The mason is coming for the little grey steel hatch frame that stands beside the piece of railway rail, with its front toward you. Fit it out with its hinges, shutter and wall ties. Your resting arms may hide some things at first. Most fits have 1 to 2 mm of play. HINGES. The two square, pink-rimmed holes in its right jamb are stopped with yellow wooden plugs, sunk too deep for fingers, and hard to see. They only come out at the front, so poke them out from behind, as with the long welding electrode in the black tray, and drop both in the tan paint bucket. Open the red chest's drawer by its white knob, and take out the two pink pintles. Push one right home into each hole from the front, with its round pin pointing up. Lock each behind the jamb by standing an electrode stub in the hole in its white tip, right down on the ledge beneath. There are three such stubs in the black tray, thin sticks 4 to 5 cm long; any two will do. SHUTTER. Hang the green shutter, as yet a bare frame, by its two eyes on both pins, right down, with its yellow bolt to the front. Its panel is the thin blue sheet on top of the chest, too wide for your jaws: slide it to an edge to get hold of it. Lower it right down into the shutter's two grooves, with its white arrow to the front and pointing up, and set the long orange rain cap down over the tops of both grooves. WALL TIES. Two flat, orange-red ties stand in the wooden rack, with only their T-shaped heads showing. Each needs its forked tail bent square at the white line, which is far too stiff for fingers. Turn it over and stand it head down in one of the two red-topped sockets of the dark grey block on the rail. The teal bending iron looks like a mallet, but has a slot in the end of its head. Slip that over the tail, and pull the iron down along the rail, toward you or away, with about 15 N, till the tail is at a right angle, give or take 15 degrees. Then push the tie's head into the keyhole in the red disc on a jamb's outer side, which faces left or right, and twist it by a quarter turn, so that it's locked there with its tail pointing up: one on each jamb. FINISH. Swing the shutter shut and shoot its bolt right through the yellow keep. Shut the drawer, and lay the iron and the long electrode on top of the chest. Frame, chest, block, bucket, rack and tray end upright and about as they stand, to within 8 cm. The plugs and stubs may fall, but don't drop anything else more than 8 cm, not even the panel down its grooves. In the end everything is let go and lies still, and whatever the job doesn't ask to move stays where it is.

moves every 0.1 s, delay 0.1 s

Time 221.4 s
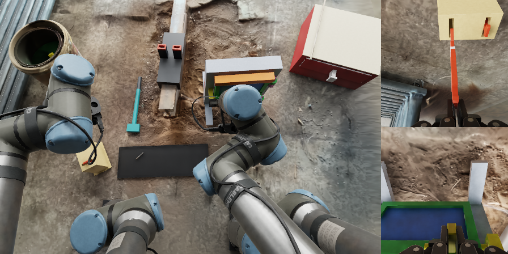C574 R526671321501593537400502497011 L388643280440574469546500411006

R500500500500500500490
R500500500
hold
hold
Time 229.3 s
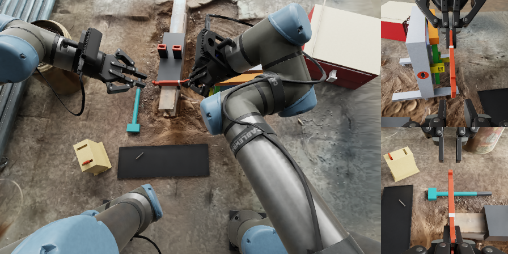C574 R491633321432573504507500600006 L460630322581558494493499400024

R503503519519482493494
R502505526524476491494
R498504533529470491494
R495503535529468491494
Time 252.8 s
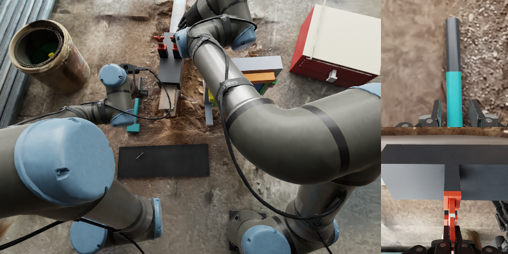C574 R478659381436577506492501400006 L429709345495597524600506499036

hold
hold
hold
R500499500500499500516 L499500500501501500464
R500499500500499500516 L499499500501501500464
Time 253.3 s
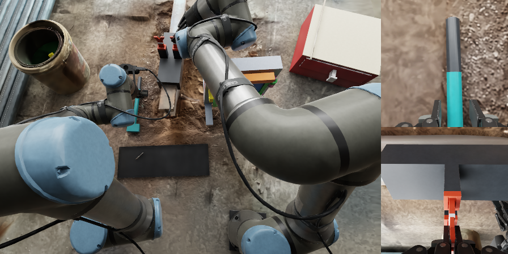C574 R478659382436577506492501400006 L429709345495597524600506499035

R506492499500499500516 L500499500500501500465
R512486498499500500506 L500499500500500500481
R522473497500500500514 L500499500500500500481
R527465498500500500514 L500499500501500500481
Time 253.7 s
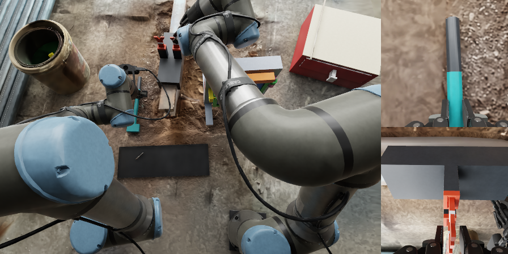C574 R480656381437577505493500400022 L429709345495597524600506498018

R535456497500500500514
R539451496
R540449495
R537451495
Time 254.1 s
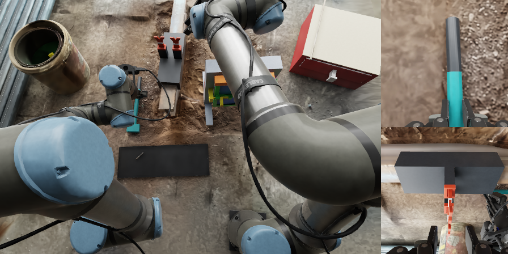C574 R493641380437577504493500400036 L429709345495597524600506498018

R528463496501501501500
R520473497
R510487498
R504494499
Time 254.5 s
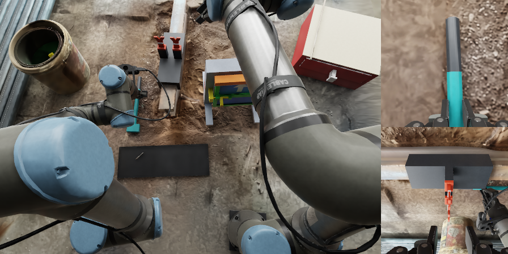C574 R502629379436577506492500400036 L429709345495597524600506498018

R501497499
R500498499
R500498499
R500498499
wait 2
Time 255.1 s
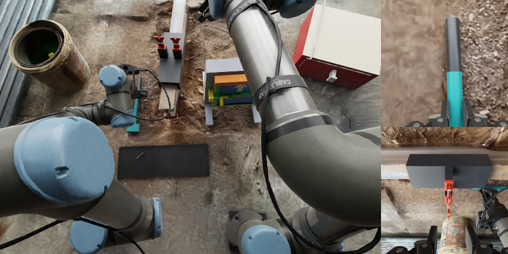C574 R503628379436577506492500400036 L429709345495597524600506498018

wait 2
L500489500
L500478500
L500461501
L501454502
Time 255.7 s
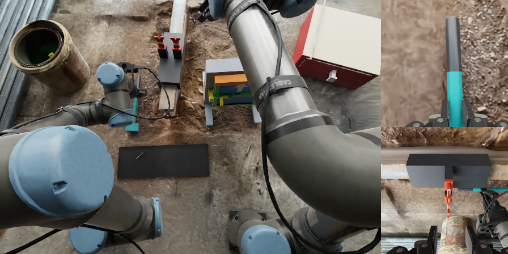C574 R503628379436577506492500400036 L429704345495597524600505498018

L508444510511501503490
L515441518521502506490
L525438526530503506490
L530438530531504504490
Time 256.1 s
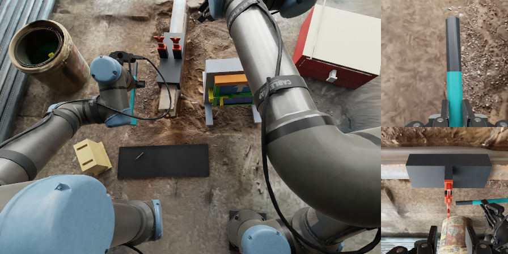C574 R503628379436577506492500400036 L432684349491591540599510498018

L535438531531505502490
L535438530531505502490
L536437528530504500490
L536438527530504499490
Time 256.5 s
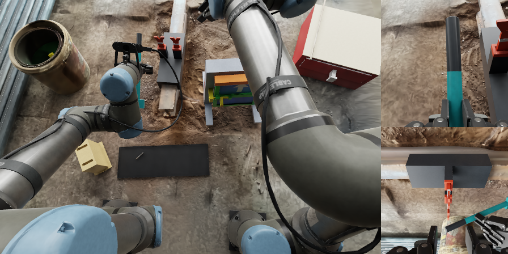C574 R503628379436577506492500400036 L444661361492568573599515498018

L536437525529504498490
L536436525530504497490
L536435523530504496490
L536436521530504495490
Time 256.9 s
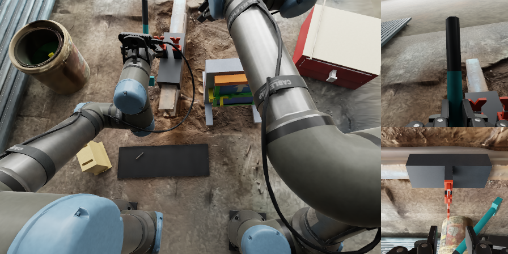C574 R503628379436577506492500400036 L457638370497535593599513498018

L537435519531505494490
L537435518532505493490
L536440516531506492490
L535446513530506492490
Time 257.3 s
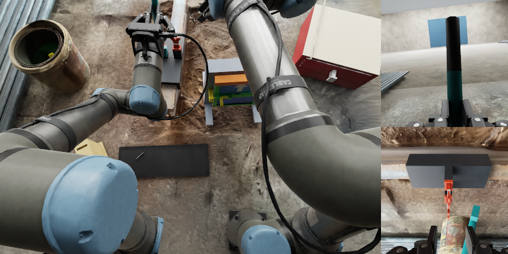C574 R503628379436577506492500400036 L470613377504496600600506496018

L527471509523504493490
L520493507517503495490
L509515504507501497490
L505521502503501499490
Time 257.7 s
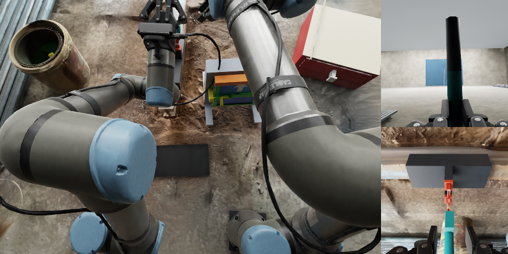C574 R503628379436577506492500400036 L478604380507468594600500492018

L502516500
L501509500
hold
hold
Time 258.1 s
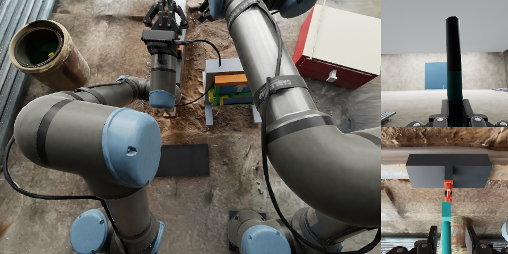C574 R503628379436577506492500400036 L479608381508467594600500492018

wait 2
L499504499499499500490
L498508497498498500490
L498511498498498500490
L500511499
L500511500
L500511500
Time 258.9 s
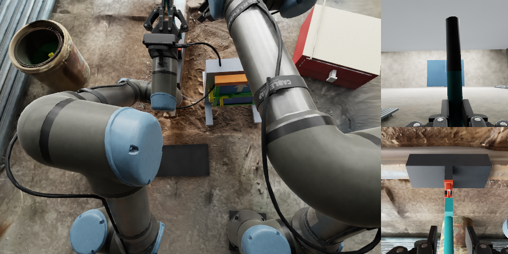C574 R503628379436577506492500400036 L479611380506468595600500494018

L500512500
L500512500
L500511500
L500510500
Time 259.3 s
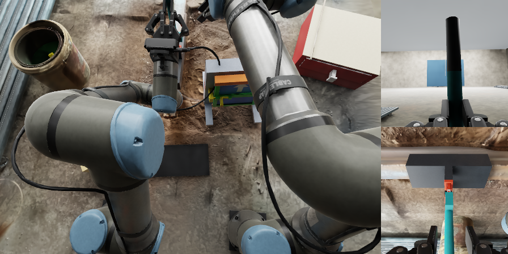C574 R503628379436577506492500400036 L479615380506468595600500494018

L500506501
L500503500
hold
hold
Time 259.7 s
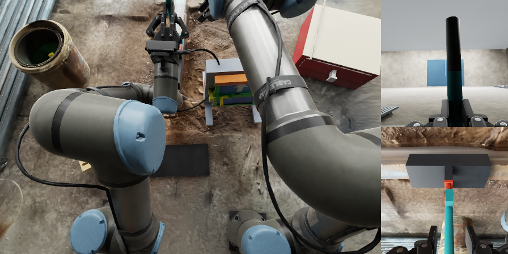C574 R503628379436577506492500400036 L479617380506468595600500494018

L501501510494500500490
L502502519488500501490
L502503529481500502490
L502505532479500502490
L502508536477500502490
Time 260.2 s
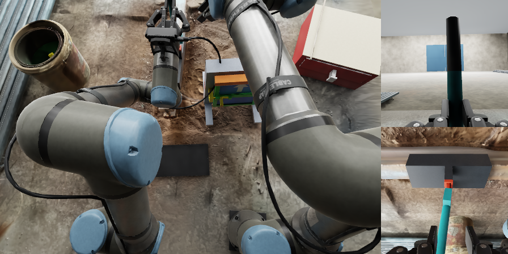C574 R503628379436577506492500400036 L479618387506484598600500494018

L502510536477499502490
L502514534477500502490
L502516533477500502490
L502519531477500502490
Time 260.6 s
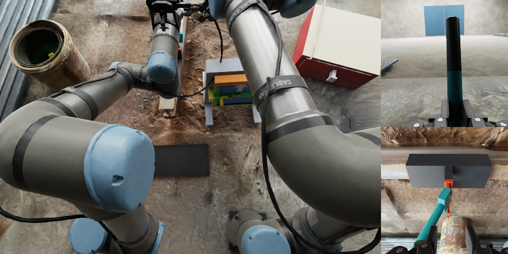C574 R503628379436577506492500400036 L481622399506513599600501494018

L502521530476500502490
L501523528477500502490
L501525526477500502490
L501527524478500502490
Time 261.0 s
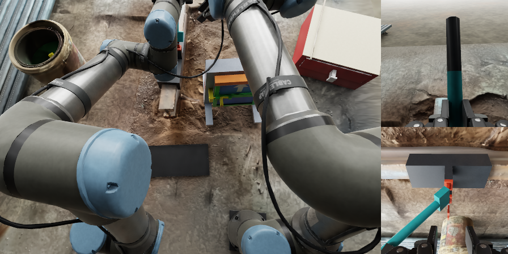C574 R503628379436577506492500400036 L482628410506541591600501493018

L501528522478500502490
L500529519480500502490
L500529516480500502490
L500529514481499502490
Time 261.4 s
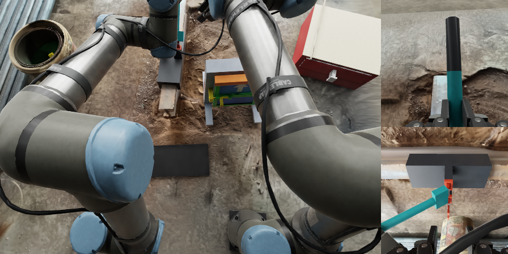C574 R503628379436577506492500400036 L482637417505563578600502492018

L500529512481499502490
L500529510483500501490
L500528508484500501490
L500528507484500501490
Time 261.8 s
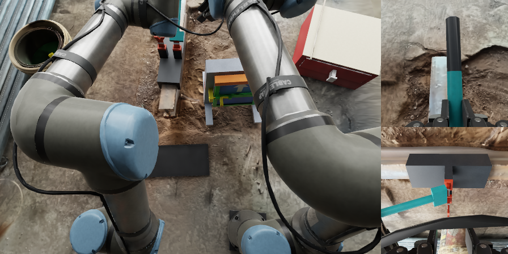C574 R503628379436577506492500400036 L482645422503578562600502492018

L499528506484500502490
L499527504485500502490
L499526503486500501490
L499526501486500501490
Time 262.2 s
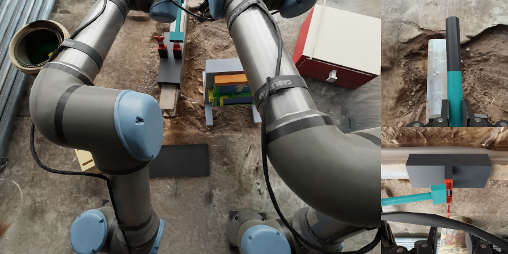C574 R503628379436577506492500400036 L483653424502588547600502492018

L499526501486500501490
L499525500487500501490
L499524499487500501490
L499522498488500501490
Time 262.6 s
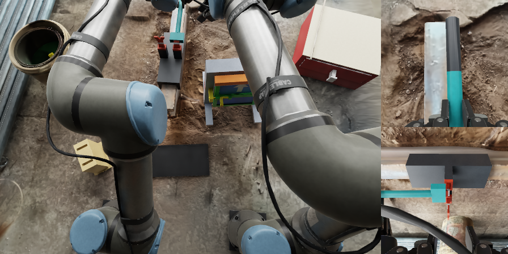C574 R503628379436577506492500400036 L483660425501595532600502492018

L499521498489500501490
L499515498493500501490
L499510499497500501490
L499506499
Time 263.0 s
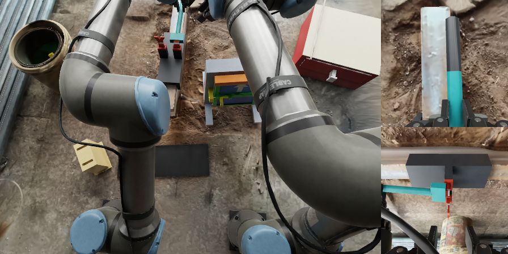C574 R503628379436577506492500400036 L483665425500597523600502491018

L499506499
L500505499
L499505499
L499504499
L499504499
L500504499
L500504499
L499498500502500499490
L499492501506500499490
